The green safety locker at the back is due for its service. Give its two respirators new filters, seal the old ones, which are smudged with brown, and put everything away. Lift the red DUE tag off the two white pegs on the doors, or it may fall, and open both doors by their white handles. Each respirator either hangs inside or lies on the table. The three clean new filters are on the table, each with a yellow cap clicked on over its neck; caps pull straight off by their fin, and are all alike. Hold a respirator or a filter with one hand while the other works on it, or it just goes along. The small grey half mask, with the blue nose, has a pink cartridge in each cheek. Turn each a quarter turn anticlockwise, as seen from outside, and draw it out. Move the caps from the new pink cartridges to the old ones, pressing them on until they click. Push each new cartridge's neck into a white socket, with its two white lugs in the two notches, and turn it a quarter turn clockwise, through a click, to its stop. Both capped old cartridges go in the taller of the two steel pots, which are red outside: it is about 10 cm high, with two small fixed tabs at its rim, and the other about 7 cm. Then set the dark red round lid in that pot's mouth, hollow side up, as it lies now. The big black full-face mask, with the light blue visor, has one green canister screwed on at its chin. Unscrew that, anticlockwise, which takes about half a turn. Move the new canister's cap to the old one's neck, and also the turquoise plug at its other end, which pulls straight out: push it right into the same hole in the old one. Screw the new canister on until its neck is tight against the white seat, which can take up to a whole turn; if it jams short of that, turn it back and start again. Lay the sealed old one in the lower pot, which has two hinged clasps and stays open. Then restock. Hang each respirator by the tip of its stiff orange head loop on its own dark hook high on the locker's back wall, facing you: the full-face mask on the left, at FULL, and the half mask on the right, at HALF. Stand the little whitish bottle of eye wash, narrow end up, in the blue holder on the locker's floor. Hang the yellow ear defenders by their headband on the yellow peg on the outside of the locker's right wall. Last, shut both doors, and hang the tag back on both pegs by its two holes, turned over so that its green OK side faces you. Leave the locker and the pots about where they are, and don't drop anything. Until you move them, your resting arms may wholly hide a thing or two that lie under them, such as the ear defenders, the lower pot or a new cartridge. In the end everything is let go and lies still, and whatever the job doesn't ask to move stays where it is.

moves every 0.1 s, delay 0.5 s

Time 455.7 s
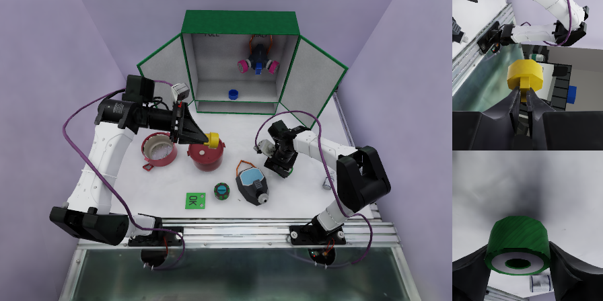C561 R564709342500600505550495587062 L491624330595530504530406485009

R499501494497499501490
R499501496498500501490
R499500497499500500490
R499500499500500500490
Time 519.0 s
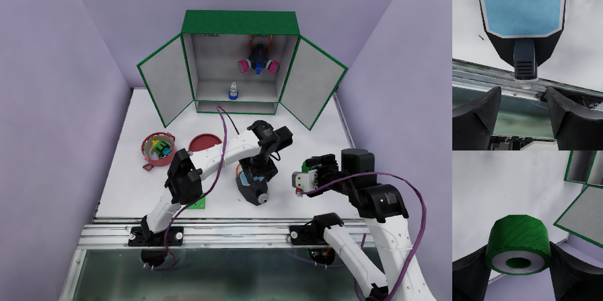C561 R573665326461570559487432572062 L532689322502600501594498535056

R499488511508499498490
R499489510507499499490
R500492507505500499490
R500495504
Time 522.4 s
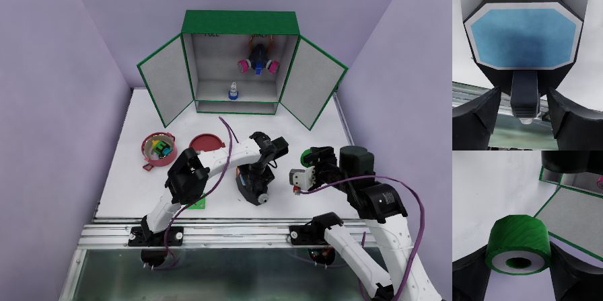C561 R572660332462563567481423561062 L531703322500600501593500535056

L501495501
L501496501
L501497500
hold
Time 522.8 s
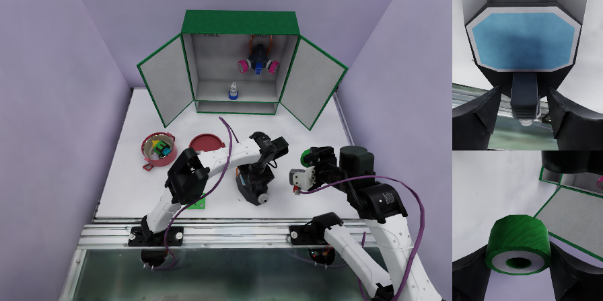C561 R572660332462563567481423561062 L531703323499600503593500536056

hold
hold
hold
L500500500500500500460
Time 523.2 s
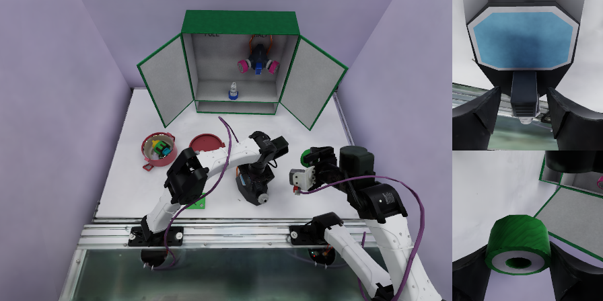C561 R572660332462563567481423561062 L531702323500600504593499536056

L500500500500500500460
L500500500500500500460
L501500500499500500475
L500500500499500500475
L500500500499500500475
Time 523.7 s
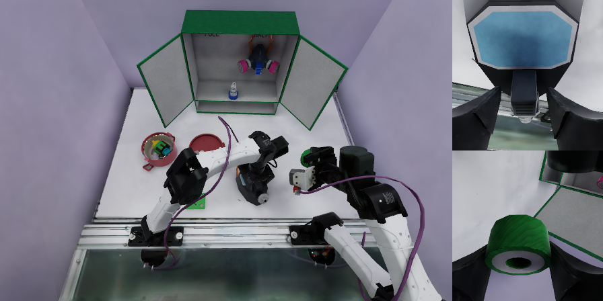C561 R572660332462563567481423561062 L531702323500600504593499536051

hold
hold
hold
hold
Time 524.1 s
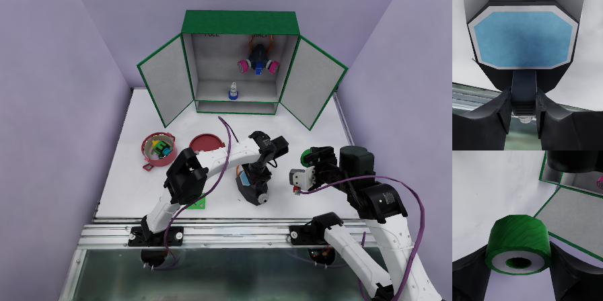C561 R572660332462563567481423561062 L531702323500600504593499536026

R497496505504501500490 L501494500
R495492511507501500490 L501489500
R491491520510503500490 L502477499
R492491528513505499490 L500468498
R493500528510506499490 L500464502501498499490
R497510526506506498490 L500465505501496498490
R502512520503506498490 L502474514503492495490
R503510514502505499490 L506478523505488491490
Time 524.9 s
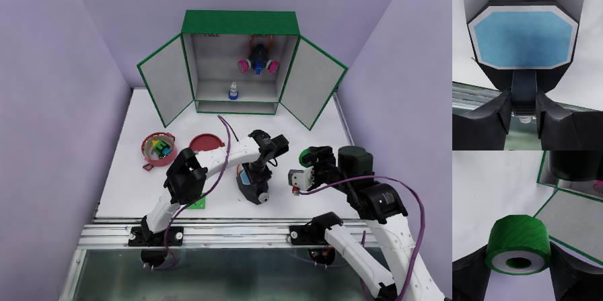C561 R570659332460561568480422559062 L532700324501600505593497536026

R502507509502504500490 L512482531508485487490
R503507506502503500490 L520480538511483482490
R503508505 L526476542514481477490
R502508504 L528472544516481475490
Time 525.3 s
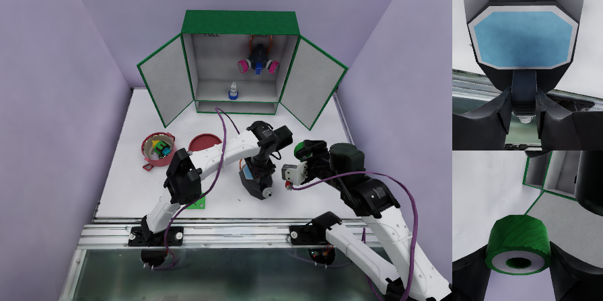C561 R567657338461556573480418553062 L533689326505600507592493538026

R503508503 L530467546517480474490
R503506503 L533464550518480473490
R502503502 L533464550519480473490
L531465547518482474490
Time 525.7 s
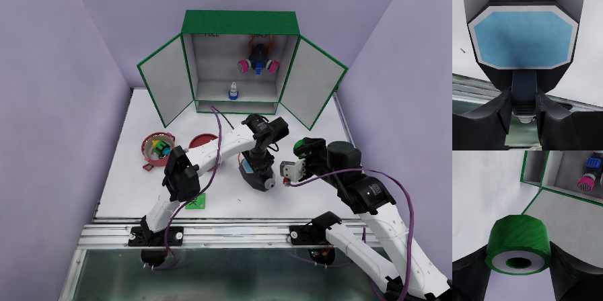C561 R567657340463555574481417552062 L535687334510599511586485550026

L527465541517485477490
L526463537516487478490
L524461533516488479490
L522461530515490480490
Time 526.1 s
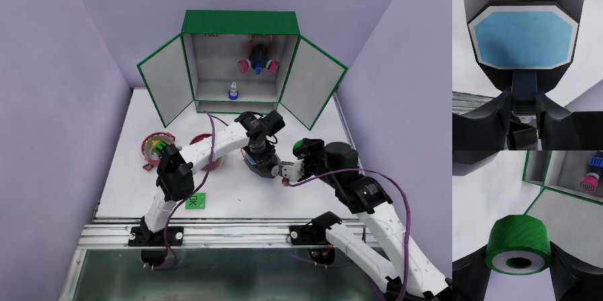C561 R567660341464556575481417553062 L539685343521595522574470560026

L520461527514491482490
L518460526514492482490
L516460523513493484490
L515462522513494485490
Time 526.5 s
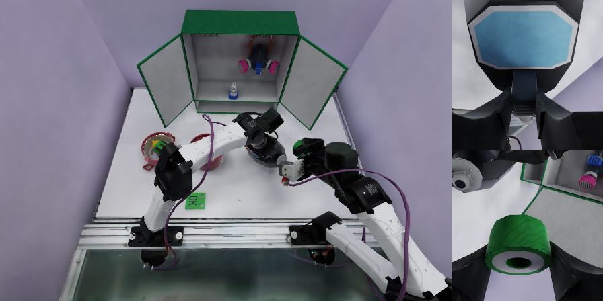C561 R567659341464555576481416552062 L544684353529589535559455567026

L515461522512494485490
L516461523513494484490
L516462521513494485490
L514463519512495486490
